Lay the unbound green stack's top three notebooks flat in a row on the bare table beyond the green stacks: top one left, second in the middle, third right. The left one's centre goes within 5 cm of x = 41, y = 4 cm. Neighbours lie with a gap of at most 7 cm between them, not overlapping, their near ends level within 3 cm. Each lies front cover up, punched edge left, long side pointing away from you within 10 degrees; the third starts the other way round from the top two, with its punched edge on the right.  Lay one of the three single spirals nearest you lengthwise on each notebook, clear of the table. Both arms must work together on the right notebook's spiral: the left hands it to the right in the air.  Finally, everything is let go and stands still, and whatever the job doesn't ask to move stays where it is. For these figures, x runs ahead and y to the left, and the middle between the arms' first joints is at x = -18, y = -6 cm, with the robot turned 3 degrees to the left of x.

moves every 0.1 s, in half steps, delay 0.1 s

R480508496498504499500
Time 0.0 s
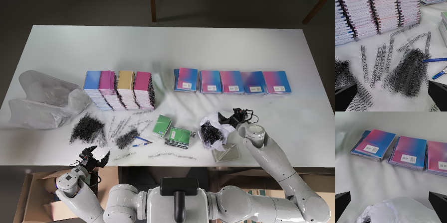C567 R589744353479561577597501526089e635694233 L411771305532558575592501461090e443755201

R460514496496508499500
R421526490493510499500
R399532488490516500500
R373540482487516500500
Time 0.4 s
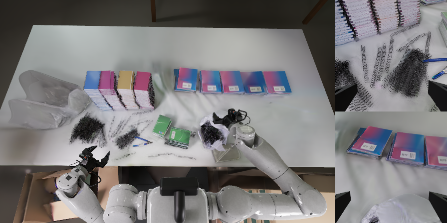C567 R580748352488564576599500516089e634697242 L411771305532558575592501461090e443755201

R365544483487518500500
R356546481487516500500
R359546480487516500500
R360544482487518503500
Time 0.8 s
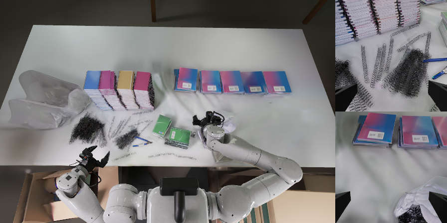C567 R555756349501570571600500499089e625706270 L411771305532558575592501461090e443755201

R360546482487520503500
R363546481486520501500e358426637
R370540485487518500500
R377536493493518497500
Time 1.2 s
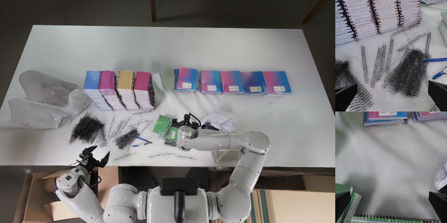C567 R528766345510578562598502481089e599705297 L411771305532558575592501461090e443755201

R374542487488520498500e329456555
R382536489490520500500e347478530
R393530493494518501500
R419526491494514501500
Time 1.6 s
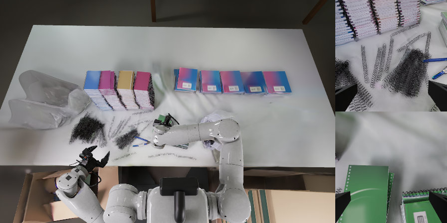C567 R504774343519582554594500466089e568697307 L411771305532558575592501461090e443755201

R439522492493510502500
R468508498497506503500e461490497
R490502497e483482499
R502498504
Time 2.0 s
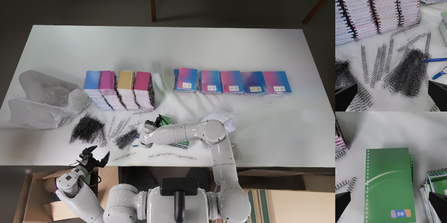C567 R493777341521584550592501460089e555698307 L411771305532558575592501461090e443755201

hold
hold
hold
R503516513500498500500
R509530528500496500500
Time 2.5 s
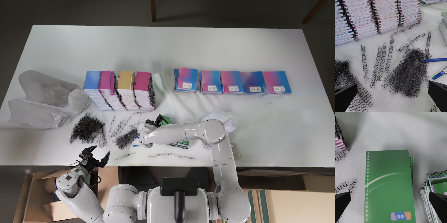C567 R493778342521584550592501460089e555697307 L411771305532558575592501461090e443755201

R518552538500496497500
R519564544500494497500e496508499
R514556527e488500498
R510536513
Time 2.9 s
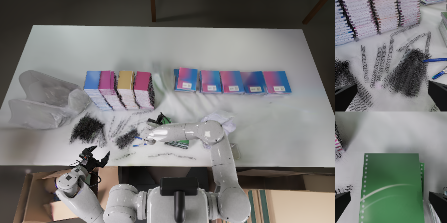C567 R495788349519584551593500464089e555701307 L411771305532558575592501461090e443755201

R502524501
R501518498
R499508502
R502504501
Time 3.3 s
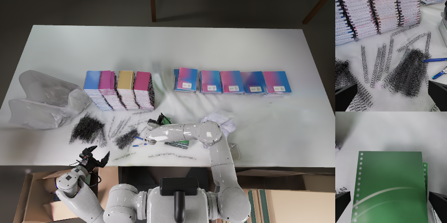C567 R496793349520584551593500464089e554702307 L411771305532558575592501461090e443755201

hold
hold
R500500500500500500475
R500500500500500500475
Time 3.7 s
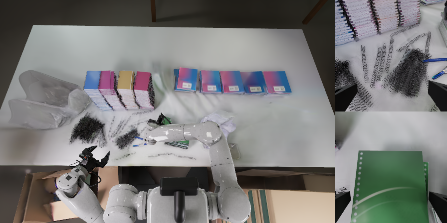C567 R496793349520584551593500464085e553702307 L411771305532558575592501461090e443755201

R500502500500500500485
R500502500500500500485
R500500500500500500485
R500488500
R500474500
R499462502
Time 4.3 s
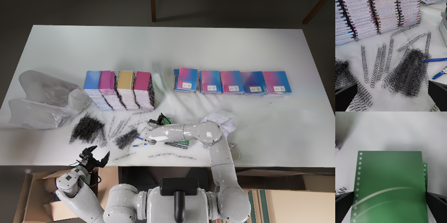C567 R496792349520584551593499465081e554701307 L411771305532558575592501461090e443755201

R499456502
R500472500
R499490502e497484500
R498498499e496488499
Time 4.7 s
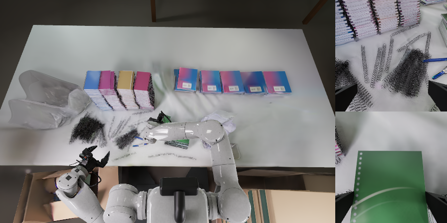C567 R496786349520584551593500464081e555698307 L411771305532558575592501461090e443755201

R499496502
hold
hold
R504496521500496500490
R506492543500492500490
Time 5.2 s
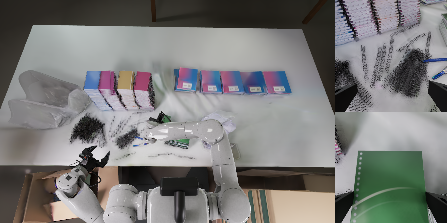C567 R496786350519584551594500465081e555696307 L411771305532558575592501461090e443755201

R515488579502486501490
R518486602502480501490
R524504620502480501490
R520522627502478501490
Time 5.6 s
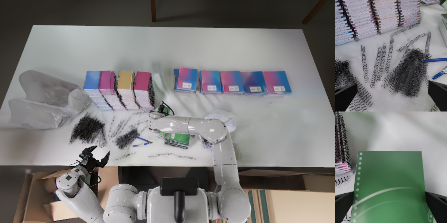C567 R497784366511584553598500479081e557697307 L411771305532558575592501461090e443755201

R520560609501480498490
R515586589501484498490
R509594546498492499490
R508582519
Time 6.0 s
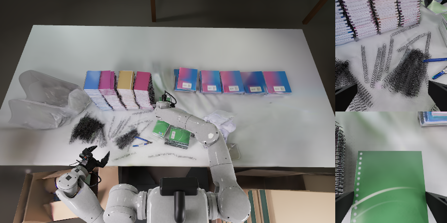C567 R500797387503584554600501493081e552706306 L411771305532558575592501461090e443755201

R499556504
R500536500
R500520503
R500518500
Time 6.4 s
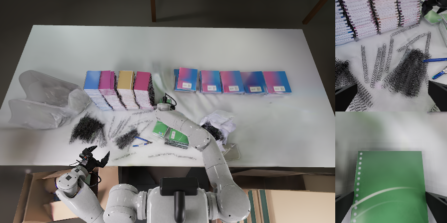C567 R501808389504584554600501493081e545715303 L411771305532558575592501461090e443755201

R498508499
hold
hold
hold
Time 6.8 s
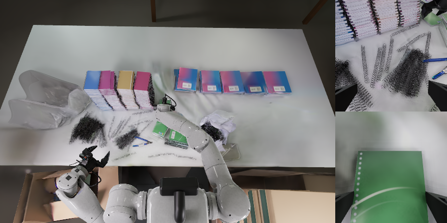C567 R501810388503584554600500493081e544717302 L411771305532558575592501461090e443755201

hold
R500500503501500498514
R500500500501500498510
R498500499500498500508
